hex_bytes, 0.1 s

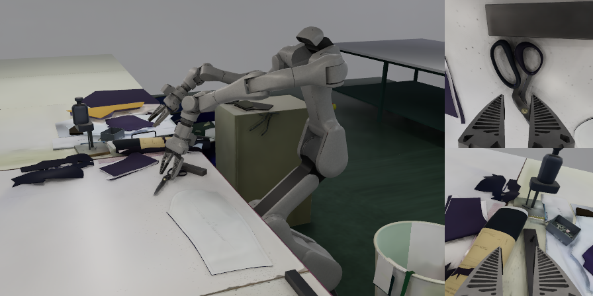R -368 696 2313, -69 68 -26, -48 -15 87, 64. L -246 807 1868, -36 92 -16, 79 21 -58, 55. Camera 833, 0 34 94, 100 0 0

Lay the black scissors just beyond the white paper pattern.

8008008008008008007888008008008008008009FC
